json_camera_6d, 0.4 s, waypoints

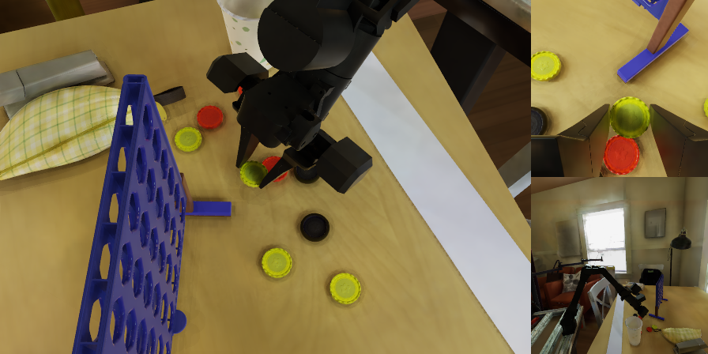R -10 -8 560, -48 71 52, -73 -65 22, 29. Camera 532, 0 -46 -89
{"arm": {"position": [-0.010, -0.008, 0.560], "rotation": [-0.491, 0.271, -0.828, -0.726, -0.652, 0.217], "gripper": 0.029}}

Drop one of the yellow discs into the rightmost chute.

{"arm": {"position": [-0.006, -0.014, 0.551], "rotation": [-0.367, 0.212, -0.906, -0.720, -0.681, 0.132], "gripper": 0.025}}
